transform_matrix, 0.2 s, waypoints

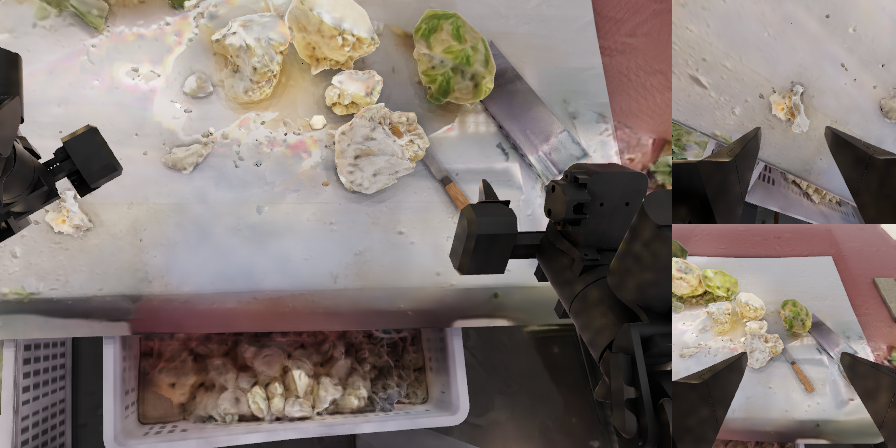R 351 -229 296, 79 0 -61, 0 -100 1, 86. L 400 265 82, 6 2 -100, 52 -85 1, 60. Camera 204 31 779, 23 -15 -96, -5 -99 14
right matrix: 0.615 0.004 0.789 0.351 0.011 -1.000 -0.003 -0.229 0.789 0.011 -0.615 0.296; gripper: 0.086
left matrix: 0.850 0.524 0.056 0.400 0.524 -0.852 0.020 0.265 0.058 0.013 -0.998 0.082; gripper: 0.060

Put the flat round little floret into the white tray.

right matrix: 0.614 0.004 0.790 0.351 0.012 -1.000 -0.004 -0.230 0.790 0.012 -0.614 0.296
left matrix: 0.850 0.523 0.066 0.399 0.523 -0.852 0.018 0.265 0.065 0.019 -0.998 0.095
